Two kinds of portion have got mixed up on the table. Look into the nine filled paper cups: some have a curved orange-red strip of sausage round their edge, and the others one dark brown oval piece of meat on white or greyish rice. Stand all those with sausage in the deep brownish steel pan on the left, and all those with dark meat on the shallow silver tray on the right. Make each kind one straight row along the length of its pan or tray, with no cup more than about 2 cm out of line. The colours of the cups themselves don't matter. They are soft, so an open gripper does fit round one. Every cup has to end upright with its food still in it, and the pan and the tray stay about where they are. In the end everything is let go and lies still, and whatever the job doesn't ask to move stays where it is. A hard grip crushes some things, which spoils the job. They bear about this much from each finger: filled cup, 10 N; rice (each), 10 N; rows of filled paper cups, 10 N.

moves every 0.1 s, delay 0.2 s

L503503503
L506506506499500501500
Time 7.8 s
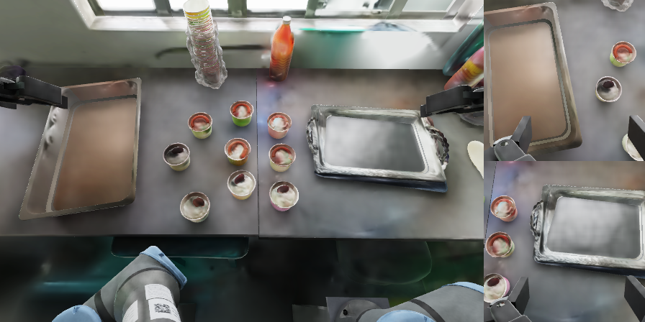C561 R592586322500588547600501500087 L411583328502587549600499498088

L521520517496499501500
L533531527494498501500
L546542537492497500500
L548545541492497500500
L550547543492497499500
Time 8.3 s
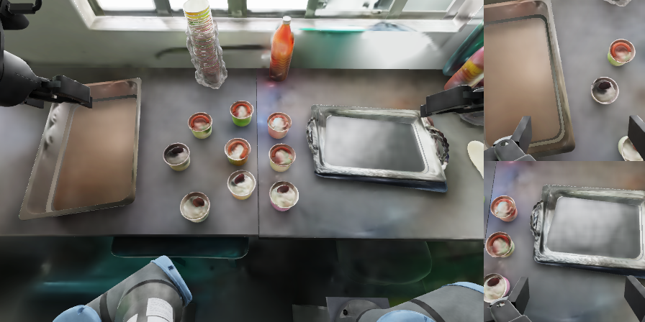C561 R592586322500588547600501500087 L419591334500589545600500500088

L550548543492498500500
L551547542491498500500
L551547542491498500500
L551546542492497499500
L550547543492497499500
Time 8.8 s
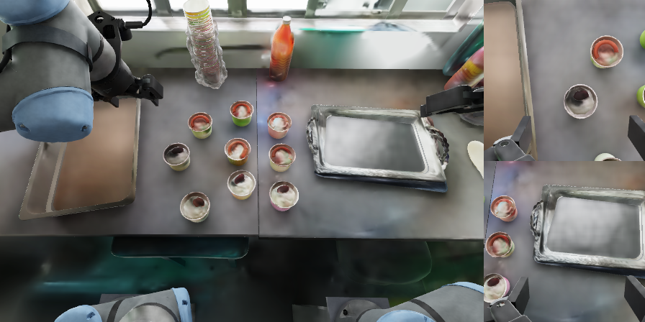C561 R592586322500588547600501500087 L442612353499594533600500504088

L551546543492497500500
L550547543491497500500
L551547542492497500500
L550547543492497499500
L551547542492497499500
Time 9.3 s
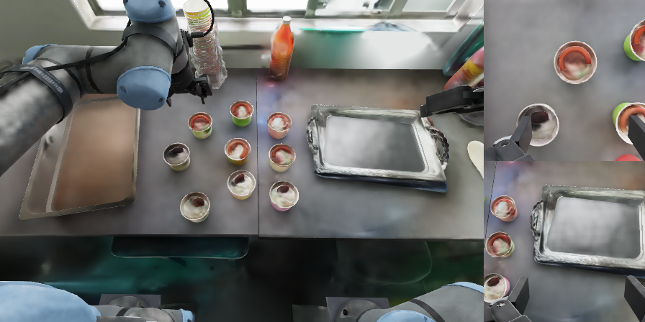C561 R592586322500588547600501500087 L464633372498598520600500508088

L550547543491497499500
L551547542491498499500
L551547542492498499500
L545542536493498499500
L539537532494498499500
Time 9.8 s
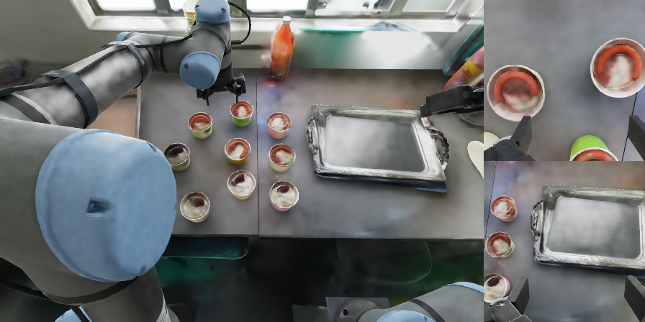C561 R592586322500588547600501500087 L487653391499600507599500512088

L525523520495498499500
L515514512
L505505503
L502503501
hold
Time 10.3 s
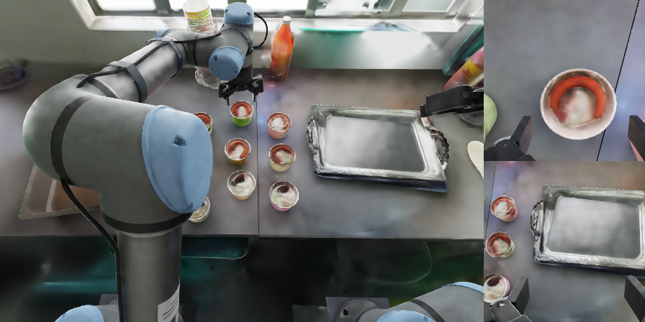C561 R592586322500588547600501500087 L500665402500600500599500515088

hold
L501507501
L500514502
L500527501
L500534500
L500531500
L500523500
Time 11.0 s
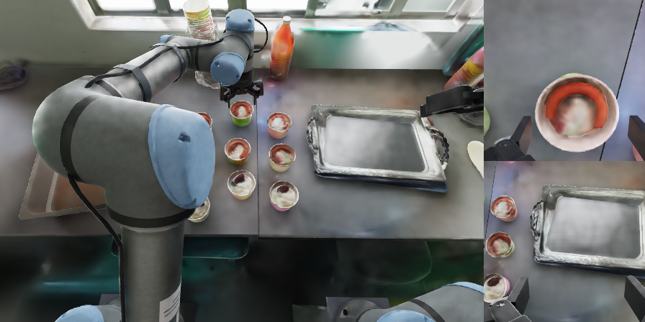C561 R592586322500588547600501500087 L500671402500600500599500515088

L500512500500500500482
L500507499500500500482
L500501500500500500482
hold
L500489499
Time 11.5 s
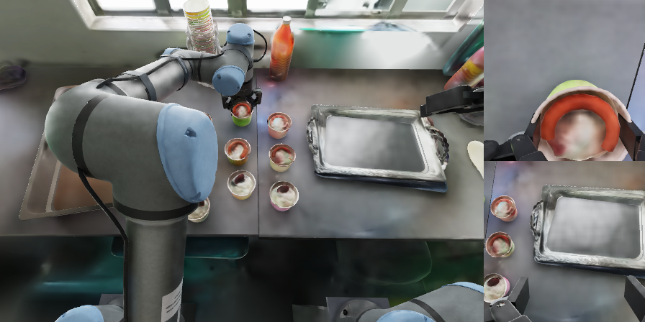C561 R592586322500588547600501500087 L501679402500600500599500515071

L500478500
L499463500
L498456501
L496462501
L494473502
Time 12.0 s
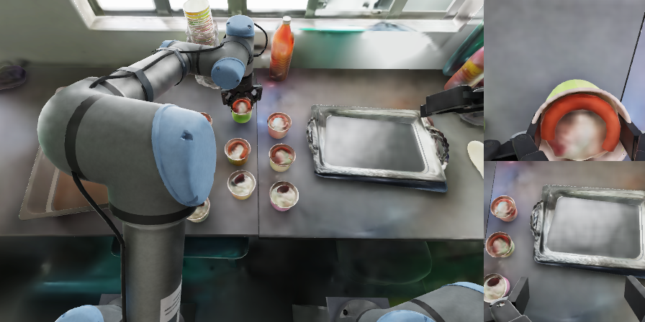C561 R592586322500588547600501500087 L500671402500600500599500515070

L496488502
L498493501
L499497501
L499498501
hold
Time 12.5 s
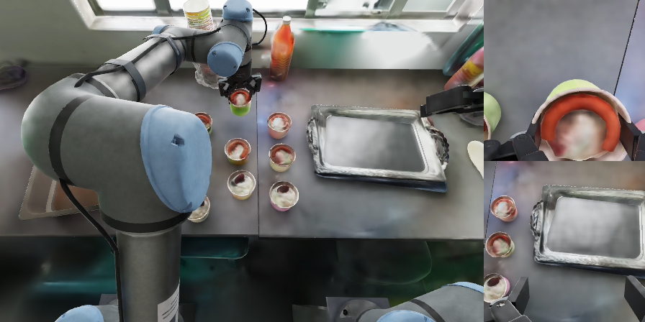C561 R592586322500588547600501500087 L499663402500600500599500515070

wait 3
R495503500499502500500 L495493501
R491506499499504500500 L490487501
R471519497497511500500 L469484503
R455530495495517500500 L451486505
R436540493493524501500 L431491506
R433543493493526501500 L427494507
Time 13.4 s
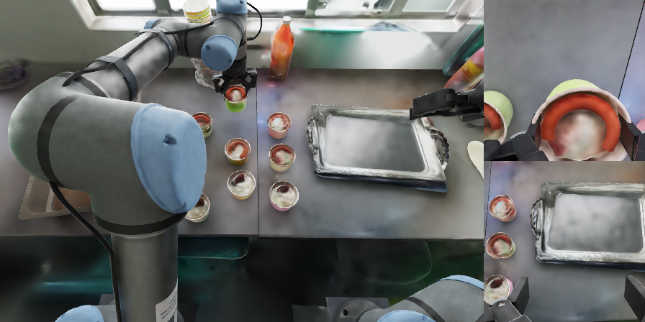C561 R586590322503589545600501491087 L493659403500600500599500515070

R429546492492527502500 L423497507
R429547493492527502500 L424499508
R428546492493527504500 L423501507
R428546492493527504500 L424501507
R428546492494527505500 L423500507
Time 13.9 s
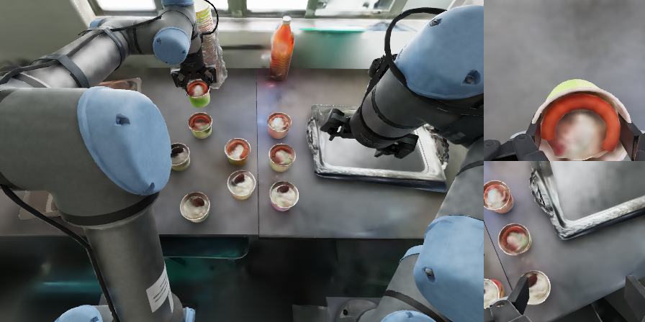C561 R555609319516594530588500453087 L459656407500600500599500515070

R428546493494527505500 L424500507
R427545493495527506500 L423501508
R427545493495527506500 L424501508
R427546493495528507500 L423503508
R427546493496527507500 L424502507
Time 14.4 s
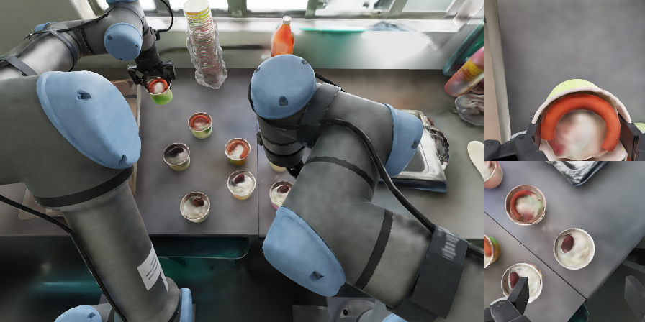C561 R523630315517598514561500421087 L425656410500600500599500515070

R427545493497527507500 L424503507
R427545492498527507500 L424502507
R427545493498527508500 L424509507
R427546493499527508500 L424514508
R435540494499524507500 L433525507
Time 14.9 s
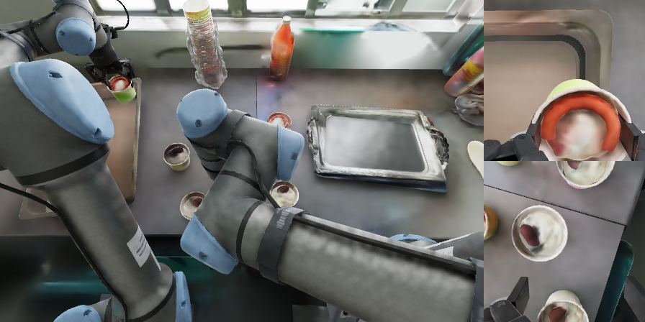C561 R491650312510600503522500402087 L390656414500600500599500515070

R444535494500521506500 L441530506
R465522497500513504500 L464528503
R479513498500508502500 L478520502
R493504500 L494510501
R496502499 L497507500
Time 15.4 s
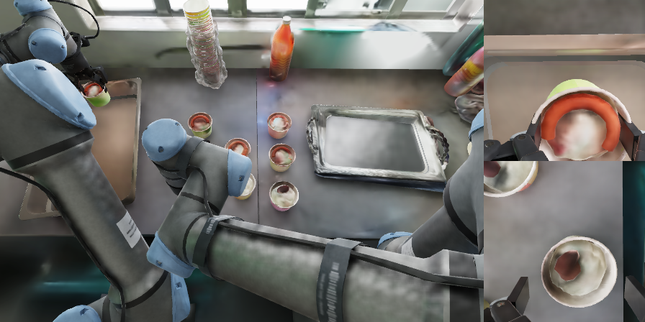C561 R466666310501600500490500400087 L365665417500600500599500515070

L500503500
L501503500
L501503500
L501503500
L501502500
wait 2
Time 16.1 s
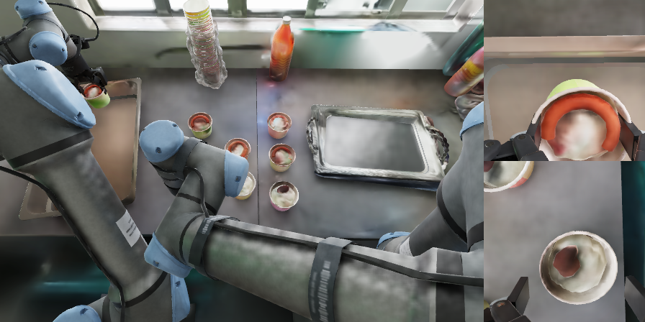C561 R465666310500600500489500401087 L364667417500600500599500515070

hold
R501506498 L500507500
R501513496 L500513500
R501525496 L500523500
R501531498 L500528500
R501529500 L500526500
R501521500 L500519500
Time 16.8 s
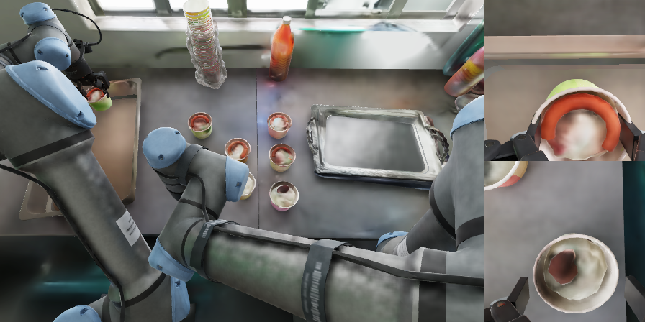C561 R465672309500600500489500401087 L364672417500600500599500515070

R500511500500500500482 L500509500500501500518
R501506500500500500482 L500504500500501500518
R501501500500500500483 L500501500500501500517
R501499500 L500499500500500500505
R501488500 L500491500
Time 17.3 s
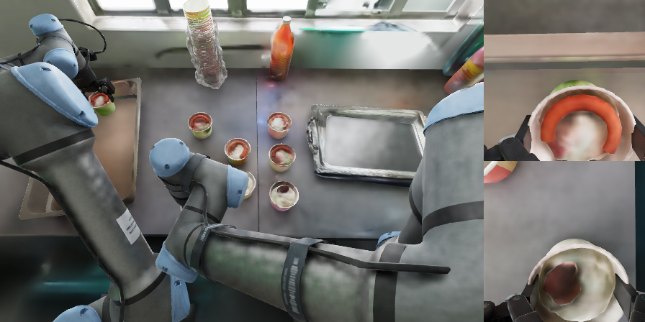C561 R465679309500600500489500401070 L364679417500600500599500515085

R501477500 L500483500
R501463501 L500471501
R502457501 L500465501
R504464502 L500470501
R505475502 L499478501
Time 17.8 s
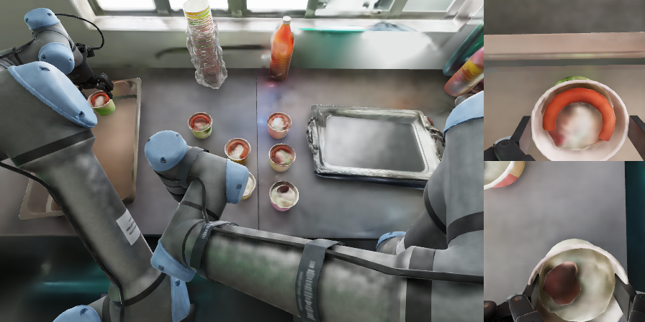C561 R465671309500600500489500401069 L364673416500600500599500515087

R504490502 L499489501
R502494501 L499493500
R501498501 L500497500
R501498501 L500497500
L499498501
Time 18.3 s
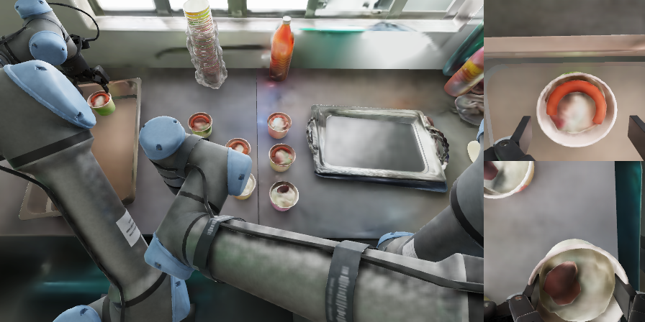C561 R467663309500600500489500401069 L364667417500600500599500515087

L499498500
L499498500
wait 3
R505494502 L505496499
R510488503 L510493499
R532485510 L531492495
R551487516 L549494492
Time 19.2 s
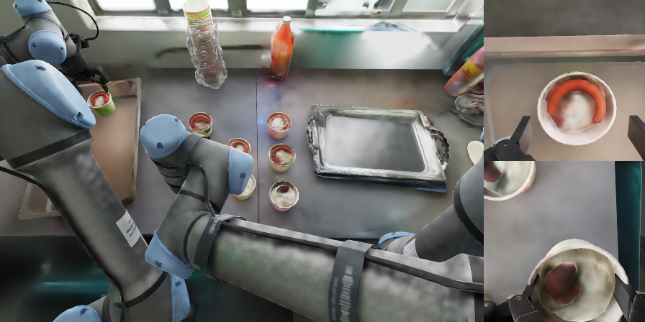C561 R468661310500600500489500401069 L364666416500600500599500515087

R571492522 L567496489
R576494523 L572496489
R580498524 L575498488
R580499524 L575499487
R579501524 L575500487
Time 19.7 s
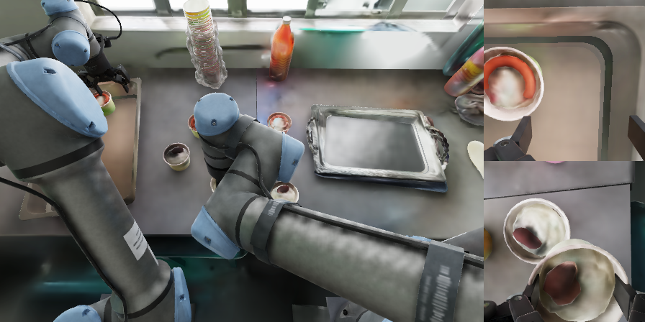C561 R493656318500600500489500401069 L388663412500600500599500515087

R579500524 L575500488
R580501524 L575500488
R580501524 L575500488
R580501524 L575500487
R579500524 L575500487
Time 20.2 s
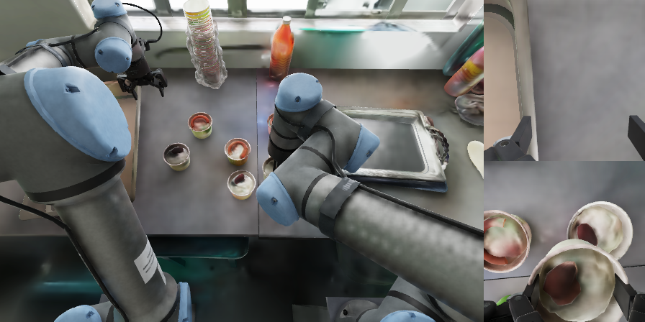C561 R529656329500600500489500401069 L422663407500600500599500515087

R579501524 L575501487
R579501524 L575501487
R579501525 L575501487
R579501525 L575500487
R579501525 L575500487
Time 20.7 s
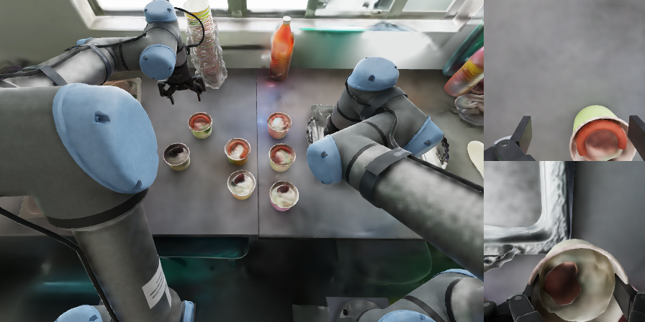C561 R565656339500600500489500401069 L455663401500600500599500515087

R579501524 L575501488
R579501525 L575502487
R579501524 L575502487
R579501524 L575502487
R580501524 L575502487
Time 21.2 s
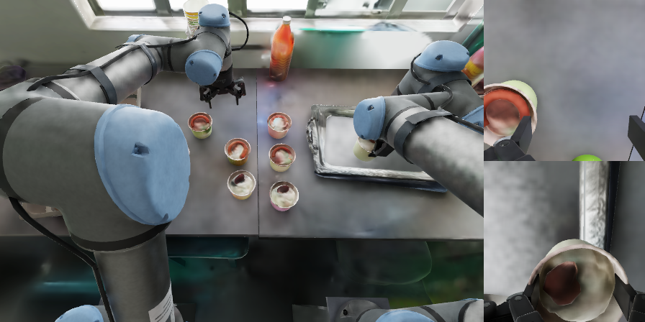C561 R600656350500600500489500401069 L488662395500600500599500515087

R579507524 L574504487
R578511524 L574506487
R569520521 L566510489
R560524519 L558511490
R538522511 L536511493
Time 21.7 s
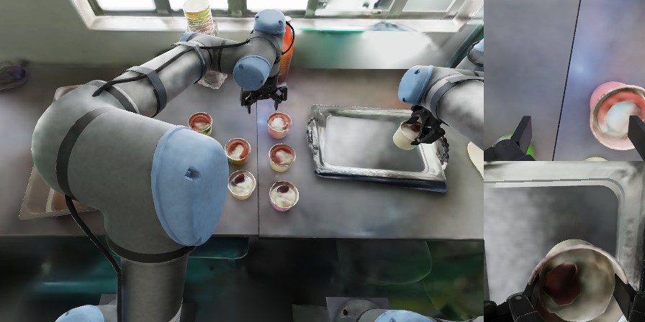C561 R636658361500600500489500401069 L521663389500600500599500515087

R522516507 L522508495
R506508502 L506505498
R503505502 L504503499
L501502500
L501502500
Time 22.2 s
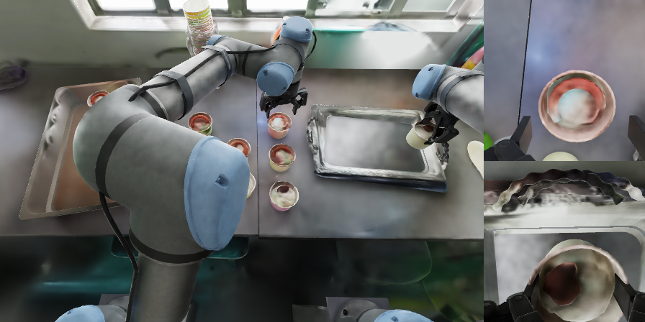C561 R650665365500600500489500401069 L534666387500600500599500515087

L501502500
hold
hold
hold
R500506500 L500507500
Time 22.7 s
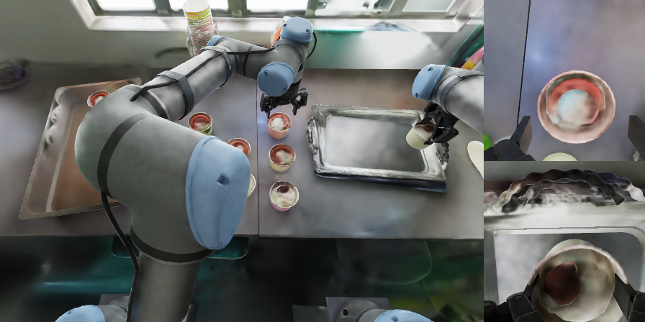C561 R650665365500600500489500401069 L534667387500600500599500515087

R500512500 L500513501
R500523499 L500525501
R500528499 L499532500
R500526499 L499530499
R500519499 L499523499
R500510499500499500518 L500511500500500500482
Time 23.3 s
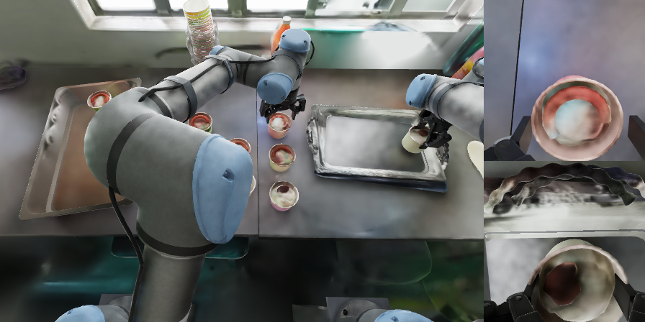C561 R650673365500600500489500401069 L535675387500600500599500515087

R500506499500499500518 L499507500499500500482
R500501499500499500517 L499501500499500500482
R500500499 L499499500
R500491499 L499488500
R500483499 L499478500
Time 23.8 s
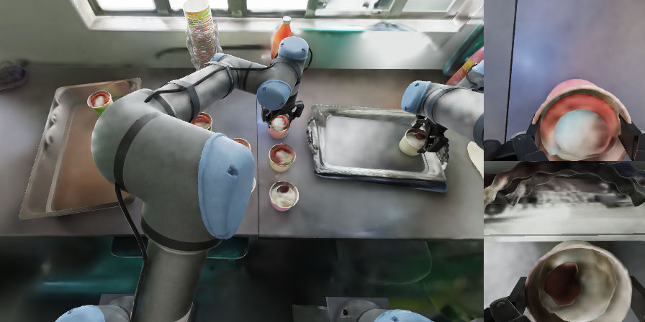C561 R650676365500600500490500401087 L535679387500600500599500514070

R500472500 L499463501
R500467500 L498456501
R500472500 L496462502
R500480499 L494474501
R500492499 L495488501
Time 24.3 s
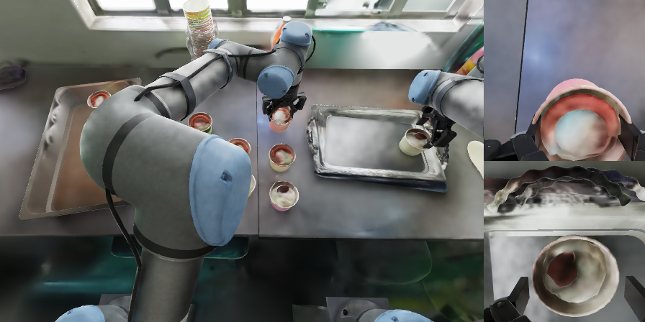C561 R650667365500600500490500401087 L534668387500600499599500514069

R500495499 L498493501
L499497501
L499497501
hold
hold
